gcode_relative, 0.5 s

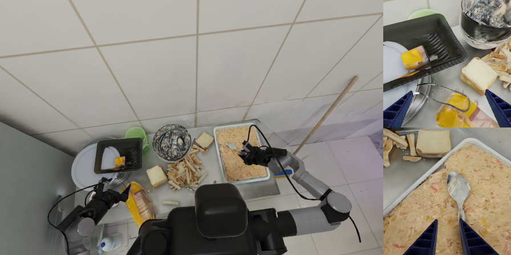R 384 -257 106, 46 49 -74, 73 -68 0, 32. L 241 418 239, 74 -31 -59, -37 -93 3, 103. Camera 56 55 1244, 42 -2 -91, -8 -100 -1

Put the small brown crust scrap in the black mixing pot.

T1 G91 G1 X-49.3 Y53.0 Z-3.4 A-9.9 B8.5 C0.6 S32.2
